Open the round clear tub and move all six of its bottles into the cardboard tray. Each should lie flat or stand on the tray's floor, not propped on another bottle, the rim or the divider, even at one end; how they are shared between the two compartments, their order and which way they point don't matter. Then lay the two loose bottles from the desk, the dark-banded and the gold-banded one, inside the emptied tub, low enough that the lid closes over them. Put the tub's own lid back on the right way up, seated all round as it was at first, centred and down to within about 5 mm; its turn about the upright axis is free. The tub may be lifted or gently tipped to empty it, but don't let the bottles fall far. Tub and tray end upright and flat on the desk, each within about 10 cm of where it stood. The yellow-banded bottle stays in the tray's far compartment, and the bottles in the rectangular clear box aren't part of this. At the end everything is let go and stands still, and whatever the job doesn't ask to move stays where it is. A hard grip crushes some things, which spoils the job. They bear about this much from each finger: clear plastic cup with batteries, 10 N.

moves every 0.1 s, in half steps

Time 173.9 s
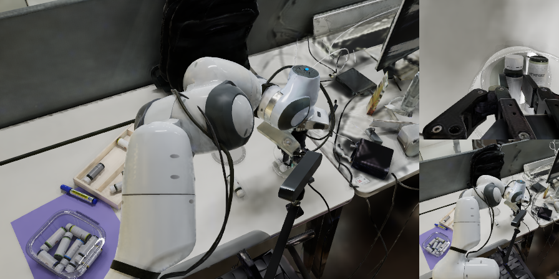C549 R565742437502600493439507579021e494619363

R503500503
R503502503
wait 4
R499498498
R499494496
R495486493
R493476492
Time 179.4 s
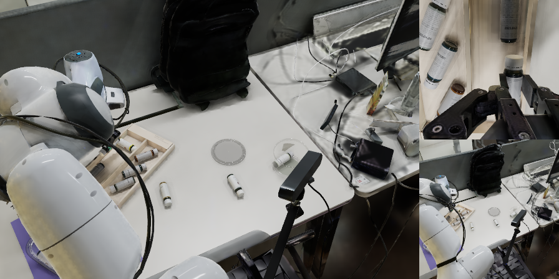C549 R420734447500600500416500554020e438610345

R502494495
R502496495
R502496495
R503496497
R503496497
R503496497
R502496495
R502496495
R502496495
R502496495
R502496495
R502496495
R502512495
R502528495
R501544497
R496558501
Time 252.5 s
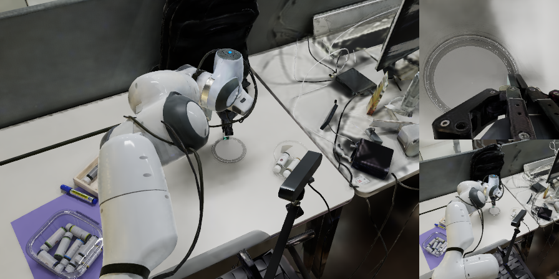C549 R516748470501600501491499600000e475634367

R500522489
R500522489
R500522489
R500522489
R500522489
R500522489
R500522489
R500522489
R500522489
R500522489
R500522489
R500522489
R500522489
R500518489
R500514489
R498504490
R499492492
R499484492
R497476492
R497476492496498501522
R499474492496500501522
R500476494496500501521
R502478495496500501509
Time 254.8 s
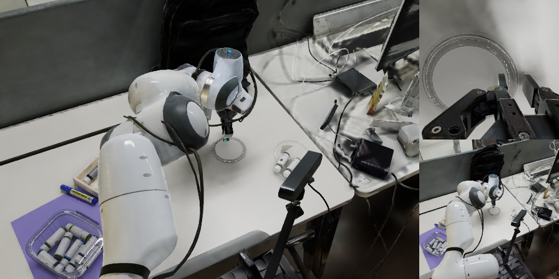C549 R516747470500600502491499600022e475634367

R503480497
R506482498
R504484499
R503486497
R502492495
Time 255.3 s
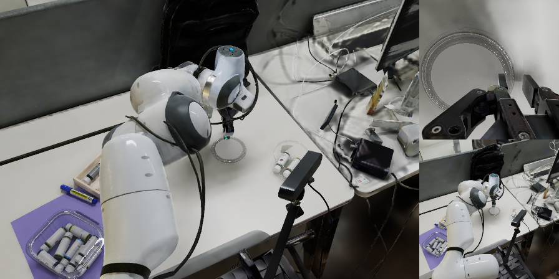C549 R517746471500600502491498600022e476634367

R502496493
R502502493
R500506494
R500510494
R500514494
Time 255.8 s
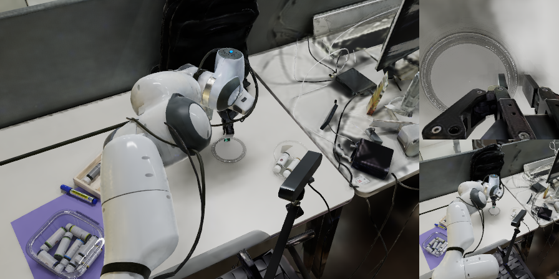C549 R517748471500600501490499600022e476635368

R500514494
R500516494
R500518494
R500520494
R500520494
R500520494
R500520494
R500520494
R500520494
R500520494
R499520492
R499520492
R499520492
R499520492
R499520492
R499520492
R499520492498500501478
R499520492498500501478
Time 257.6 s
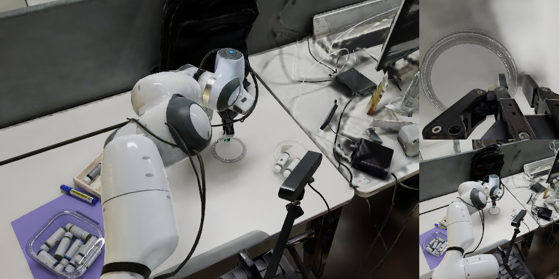C549 R517748471500600501490499600022e476636368

R499520492498500501478
R498520490498500501493
R498520490496500501495
R498520490496500499495
R498520490496500499495
R498520490
R498520490
R498520490
R498520490
R498520490
R498520490
R498520490
R498520488
R498520488
R498520488
R498520488
R498520488
R498508490
R498494490
R499454492
R499416492
R499372492
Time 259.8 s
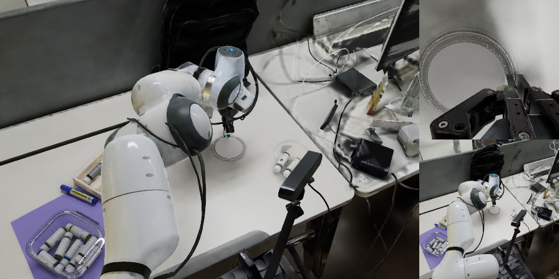C549 R517745472500600502490498599005e477634367

R498334490
R499334481
R501350474494500500495
R527398456495502498495
R551440441494502496495
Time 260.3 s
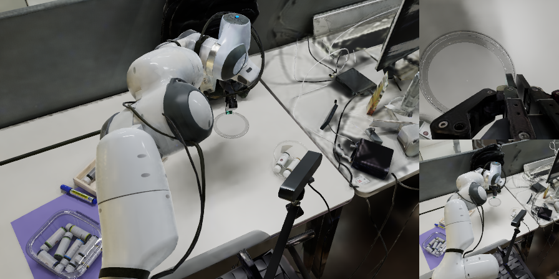C549 R519722476498600504490496599005e477624365

R591472418493500494495
R623484404495498493495
R650484398
R663480393501498497495
R654474397
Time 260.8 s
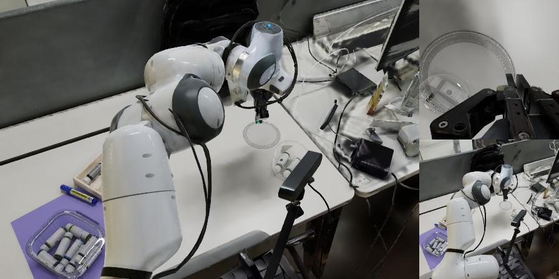C549 R542723465503600504491497600005e482620364

R639472402504498501495
R598472419
R566476435
R525486457
R500494470
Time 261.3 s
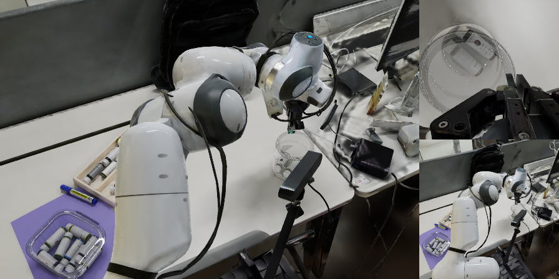C549 R566722454504600505491495599005e491617363

R486506480
R483514483
R484520485
R490524484
R493518486
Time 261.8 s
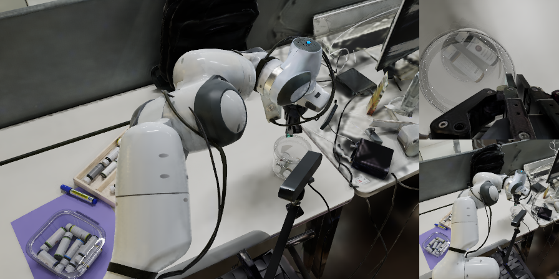C549 R565725453503600506491495599005e491618363

R495514485
R497504486
R495498487
R496494489
R496494489
R496494489
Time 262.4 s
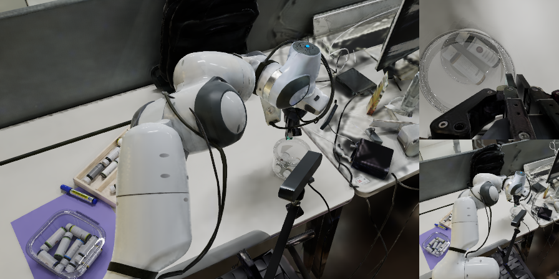C549 R565728453504600505491495599005e491619363

R496494489
R493494488
R494492489
R492490490
R492488495
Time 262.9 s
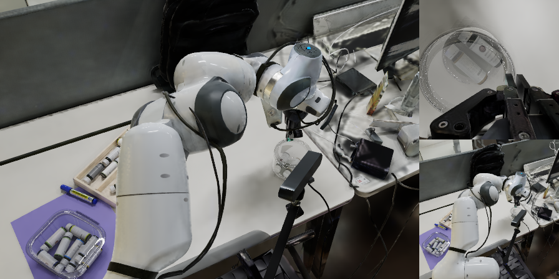C549 R566728451503600505490495599005e491619363

R490488495
R490490497
R491496499
R495500498
hold
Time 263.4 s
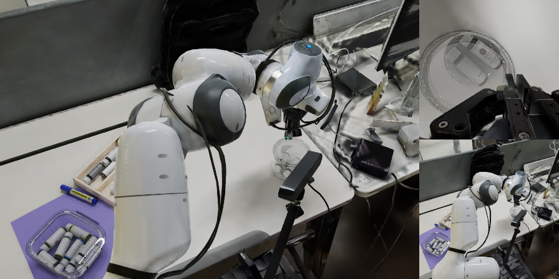C549 R564727451502600506490494599005e490617363

R502504499
R504502501
R505502502
R505502502
R505502502
R505502502
R505502502
R503502503
R503502503
R503502503
R503502503
R503504503
R505506502
R506510504
R506514504
R507518506
R507520508
R508520510
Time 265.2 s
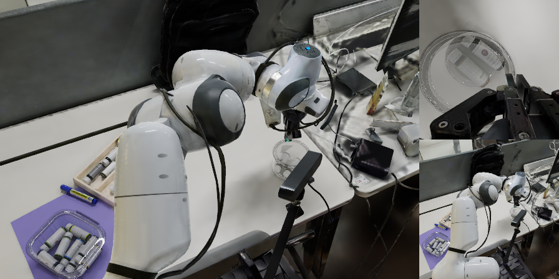C549 R564728450503600506490495599005e490617363

R506518511
R506514511
R506510511
R506510511
R506510511
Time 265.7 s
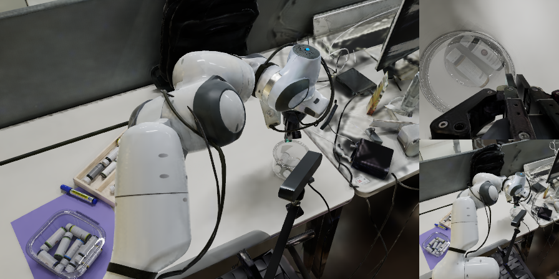C549 R565729451503600505490495599005e490618363

R505510509
R503508508
R501504504
hold
hold
